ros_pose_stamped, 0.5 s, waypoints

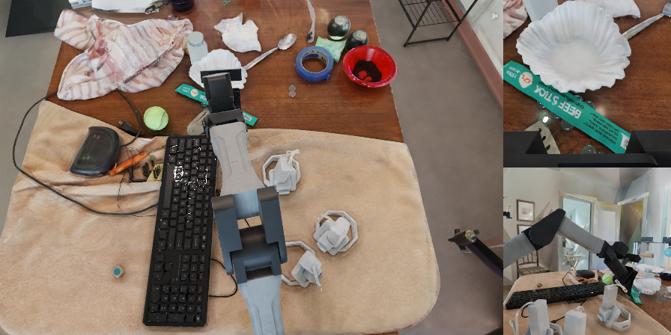R 619 -103 25, 68 -20 -70, -28 -96 1, 28. Camera 155 -3 767, 38 -14 -91, -35 -94 0
pose: {position: {x: 0.6189, y: -0.1034, z: 0.0247}, orientation: {x: 0.914, y: -0.129, z: 0.380, w: 0.056}}
gripper: {position: 0.0275}

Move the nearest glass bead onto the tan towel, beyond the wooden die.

pose: {position: {x: 0.6230, y: -0.1065, z: 0.0120}, orientation: {x: 0.914, y: -0.137, z: 0.377, w: 0.056}}
gripper: {position: 0.0280}
